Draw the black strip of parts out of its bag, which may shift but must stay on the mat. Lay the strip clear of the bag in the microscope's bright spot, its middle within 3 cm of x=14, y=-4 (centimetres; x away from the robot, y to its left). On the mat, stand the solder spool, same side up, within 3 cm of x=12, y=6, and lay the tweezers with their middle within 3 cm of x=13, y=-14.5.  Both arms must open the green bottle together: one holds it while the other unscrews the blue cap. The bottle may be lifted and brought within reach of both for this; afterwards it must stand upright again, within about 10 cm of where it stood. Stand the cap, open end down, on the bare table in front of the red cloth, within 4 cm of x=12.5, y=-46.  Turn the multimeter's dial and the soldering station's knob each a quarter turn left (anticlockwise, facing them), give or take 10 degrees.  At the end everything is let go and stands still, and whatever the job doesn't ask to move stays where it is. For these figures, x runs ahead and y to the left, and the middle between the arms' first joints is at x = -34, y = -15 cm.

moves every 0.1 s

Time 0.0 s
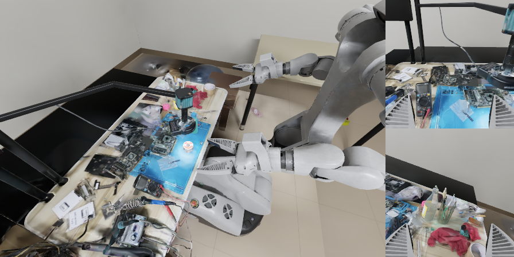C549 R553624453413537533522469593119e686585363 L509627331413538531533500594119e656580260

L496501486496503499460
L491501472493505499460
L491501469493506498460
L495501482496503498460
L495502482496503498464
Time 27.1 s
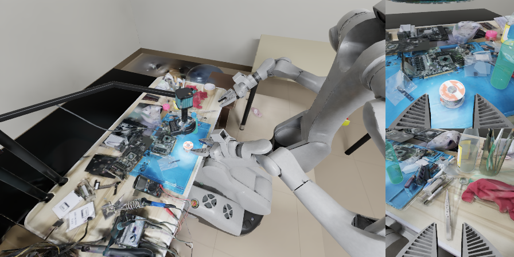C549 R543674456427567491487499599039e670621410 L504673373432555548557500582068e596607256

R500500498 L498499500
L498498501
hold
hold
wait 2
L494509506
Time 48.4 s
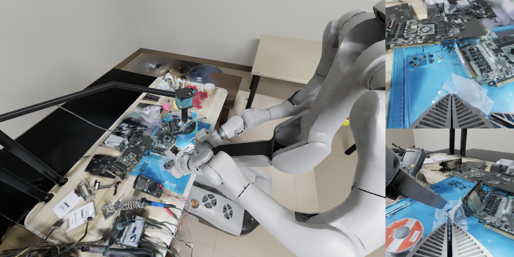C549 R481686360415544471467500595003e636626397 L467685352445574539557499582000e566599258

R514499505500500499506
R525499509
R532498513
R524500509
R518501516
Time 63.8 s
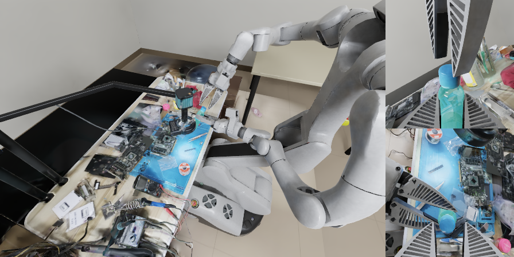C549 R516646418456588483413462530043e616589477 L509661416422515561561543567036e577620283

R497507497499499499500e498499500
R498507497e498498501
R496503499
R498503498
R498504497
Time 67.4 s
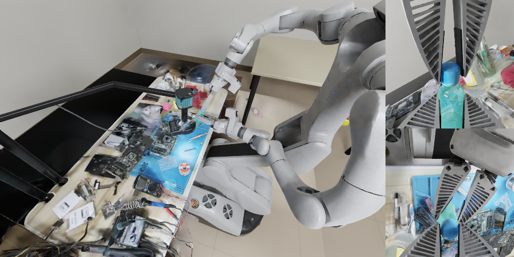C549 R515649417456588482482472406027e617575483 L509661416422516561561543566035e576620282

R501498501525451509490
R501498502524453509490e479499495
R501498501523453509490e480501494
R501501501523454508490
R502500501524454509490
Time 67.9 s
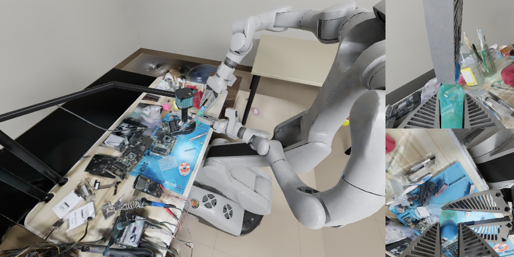C549 R515649416457588481561513422027e608573482 L508661416422516561561543566035e576620282

R502498501525451509490
R502497502528445511490e509463512
R503493503523457508490e509465511 L502497501
R504489504517468506490e508471509 L502494502
R503489504511481504490e506481506 L501493503
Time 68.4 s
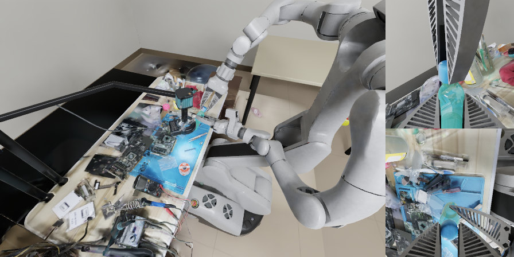C549 R516649417457589482588536467027e610565484 L509662416423517561562543566035e576620282

R499491501503494502490 L499495501
R498496500 L498497499
R498498500 L499499499
hold
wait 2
R503491501
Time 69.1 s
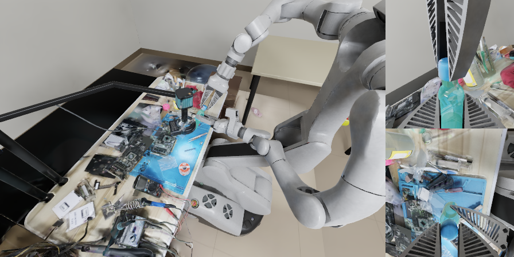C549 R516647417457588482588537471027e612563485 L509661416422516561561543567035e576620283

R508483502
R517491512
R525503520
R529509520
R524511523500501497490 L499500499501500497490
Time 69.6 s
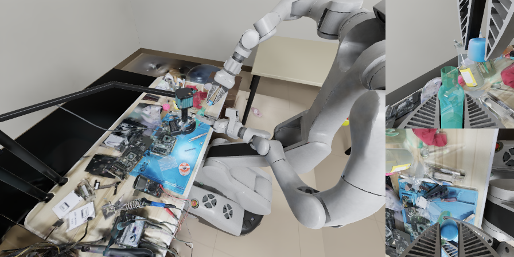C549 R525647426457589483588537471027e624561487 L509660416422516561561542567035e576620282

R520514526501503494490 L497500497502500493490
R515514524501503494490 L498502496502500492490
R510516526501504493490 L499502497502500493490
R507518529501505491490 L498503497503500492490
R505518529502505491490 L498502496503500492490
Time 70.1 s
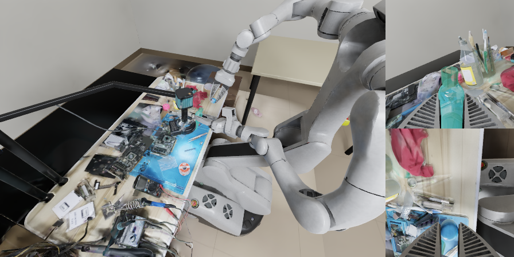C549 R530655440467594489590527465027e628562487 L507660415425522562565531569035e576619279

R505517528502504491490 L499502496503500492490
R506518529502504490490 L499502497503500492490
R505518529502505491490 L499502497502500492490
R505518527502505491490 L499502496502500492490
R506518528501505490490 L499502496503500492490
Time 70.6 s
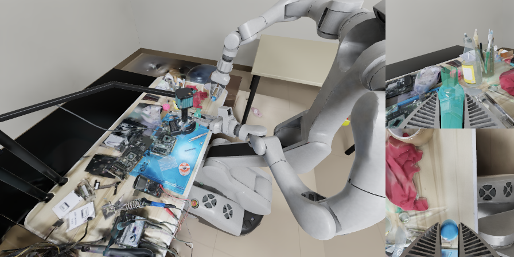C549 R533664457482598495589514458027e622562487 L505660413428529563568518571035e577617276

R505518528501504491490 L499503497503501492490
R504518528502504491490e480492498 L499503497502501492490
R505518527502504490490e476490498 L499502497502500492490e505499495
R495510528502504493490 L500502498503500492490e506499495
R498507513500502496490 L503503500502501494490
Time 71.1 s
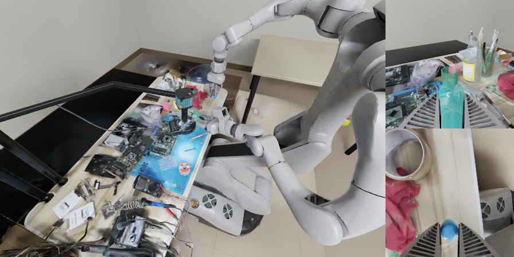C549 R534672472496600500587503451027e613560486 L504660411432534565570505571035e577616273

R502514503500501497490 L500506500501501496490
R504522500e489498498 L498509500500500497490
R505523499e490498498 L497509500500500497490
R495511501500500500490 L498506501
R498512500 L498504501501500498490
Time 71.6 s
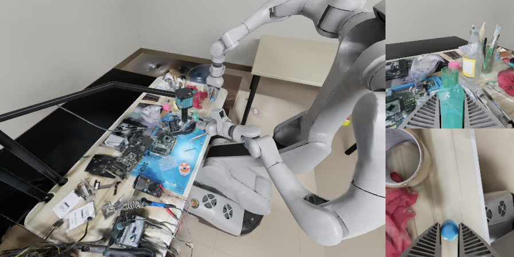C549 R534680475499600501587502450027e609560485 L503664411434537565571502571035e577616273

R502512498 L498503501
R503511496 L498503501
R502509495 L499504501
R502508495 L500503502
R502507495e495498499 L500503502
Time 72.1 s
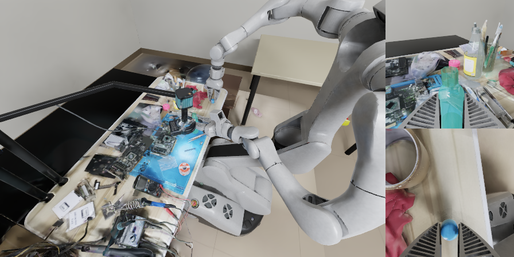C549 R535684475500600501587501450027e608562484 L502666411434537565570501571035e577616273

R501507495e495497499 L500503502
R497503497 L500503502
R499504497 L500502502
R501504497
R502503496
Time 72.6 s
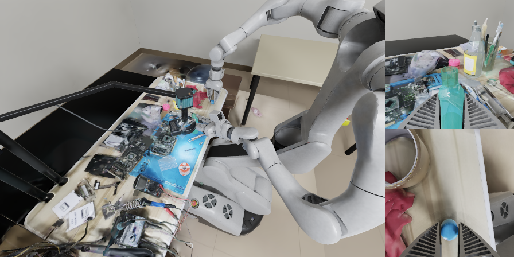C549 R534685475499600501587502450027e607561484 L502667411434537565570501571035e577616273

R503503495
R503503495
R503502495
R503502496
R502502497
R501501497
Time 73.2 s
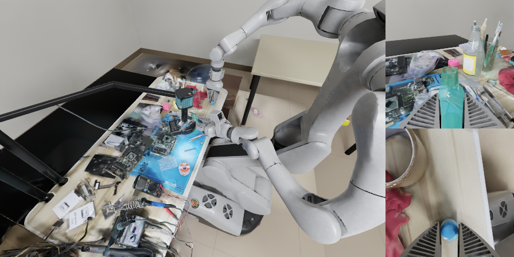C549 R535686474499600501587501450027e607562484 L502667411434537565570501571035e577616273

hold
hold
hold
R500500500500500500516 L500500500500500500514
R500500500500500500516 L500500500500500500513
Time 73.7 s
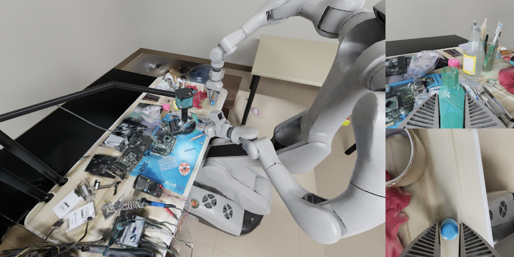C549 R535686474500600501587501450035e607562484 L502667411434537565570501571042e577616273

R500500500500500500511 L500500500500500500509
hold
hold
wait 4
R500485500 L510492490
R500470500 L519484480
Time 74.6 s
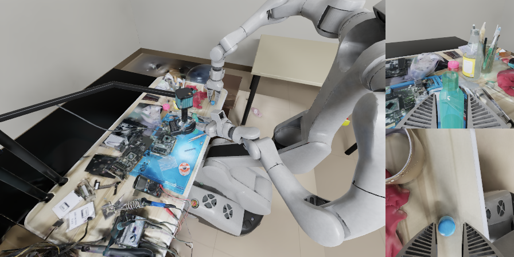C549 R535683473500600500587500451041e607560484 L504663409434536566570501571046e578615271

R499461504 L525484474
R498460505 L528486474
R497475505 L518495484
R497490505 L508503493
R500497504 L502503497
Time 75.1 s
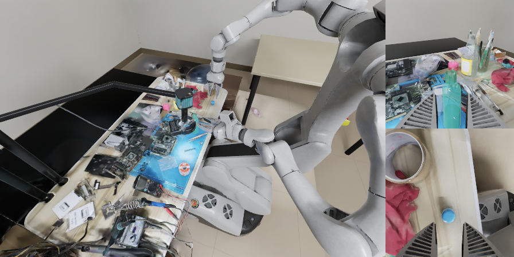C549 R535672473499600500587500451041e609555486 L511658402434537565571501571046e582610263

R501498504 L501502498
R501499504 L501502499
R500499502 L501502499
hold
hold
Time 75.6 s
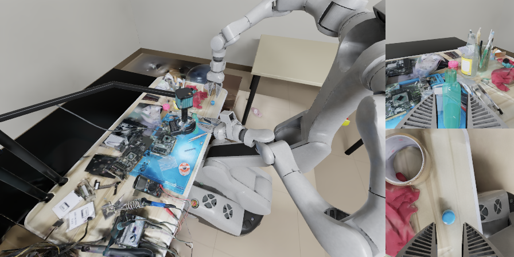C549 R535671473500600500587501450041e610555486 L512658402434537565571501571046e582610262

hold
hold
hold
hold
hold
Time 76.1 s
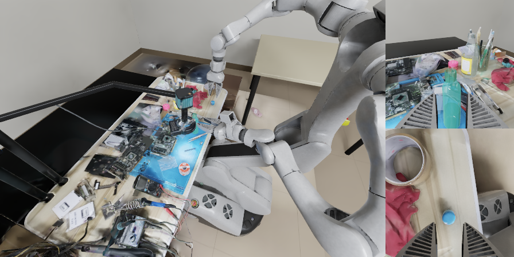C549 R535671474500600500587501450041e610555486 L512659402434537565571501571046e582610262

hold
hold
hold
hold
hold
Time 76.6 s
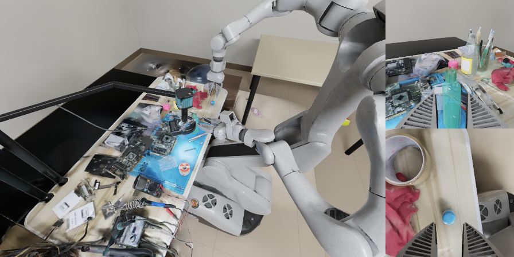C549 R535671474500600500587501450041e610555486 L512659402434537565571501571046e582610262

done
